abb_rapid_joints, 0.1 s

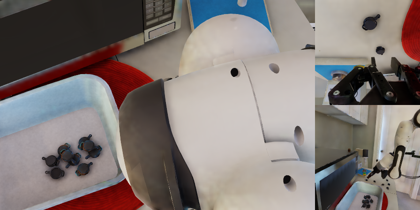R joints -4 57 -10 -117 -10 213 13, 653 -136 54, 60 -13 -79, 20 98 0, 37. Camera 162 90 954, 45 -14 -88, -31 -95 0
MoveAbsJ [-4.3,56.8,-9.9,-117.1,-9.9,212.8,13.5], vmax, fine, tool0;
g_MoveTo 36.9;

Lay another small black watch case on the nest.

MoveAbsJ [-4.4,59.2,-9.2,-114.4,-7.9,214.4,12.1], vmax, fine, tool0;
g_MoveTo 37.3;
